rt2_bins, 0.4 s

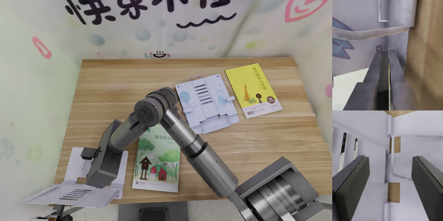R 348 147 108, -31 59 -74, 90 -7 -43, 31. L 272 267 14, 95 -7 -31, -31 2 -95, 0. Camera 331 -49 640, 35 -5 -94, -4 -100 4

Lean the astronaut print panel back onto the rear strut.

0 127 81 167 143 98 123 139 128 128 128 128 128 128 255
